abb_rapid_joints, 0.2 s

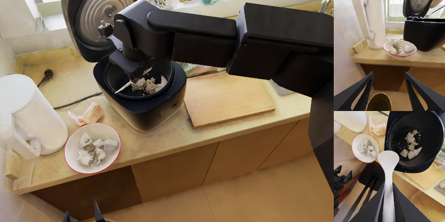R joints -94 8 87 -75 -91 -32 87, 522 36 326, 10 8 -99, 58 -81 -1, 16. L joints -28 1 10 119 4 -5 -15, 307 253 89, 97 7 -24, 7 -100 0, 70. Camera 113 71 773, 54 -15 -83, -27 -96 0
T_ROB_R: MoveAbsJ [-94.0,8.3,87.4,-75.3,-91.2,-31.8,86.8], vmax, fine, tool0;
T_ROB_R: g_MoveTo 16.1;
T_ROB_L: MoveAbsJ [-28.4,0.7,10.0,118.9,4.0,-5.0,-14.9], vmax, fine, tool0;
T_ROB_L: g_MoveTo 70.2;

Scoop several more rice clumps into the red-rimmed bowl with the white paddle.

T_ROB_R: MoveAbsJ [-93.9,8.1,87.6,-75.3,-91.0,-32.4,86.6], vmax, fine, tool0;
T_ROB_R: g_MoveTo 0.0;
T_ROB_L: g_MoveTo 70.4;
